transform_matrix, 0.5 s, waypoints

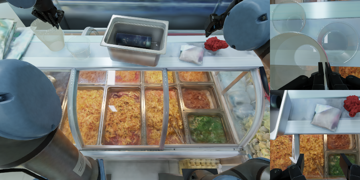R 509 -297 313, 38 0 -93, 0 -100 0, 61. L 668 375 229, 20 9 -98, 0 -100 -9, 6. Camera 72 3 665, 49 0 -87, 0 -100 0
right matrix: 0.926 0.003 0.377 0.509 0.003 -1.000 0.000 -0.297 0.377 0.001 -0.926 0.313; gripper: 0.061
left matrix: 0.980 0.005 0.200 0.668 -0.013 -0.996 0.088 0.375 0.200 -0.089 -0.976 0.229; gripper: 0.006

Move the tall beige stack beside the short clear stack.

right matrix: 0.927 -0.007 0.374 0.509 -0.005 -1.000 -0.006 -0.297 0.374 0.004 -0.927 0.314
left matrix: 0.980 0.001 0.200 0.671 -0.017 -0.996 0.088 0.513 0.199 -0.090 -0.976 0.173; gripper: 0.000
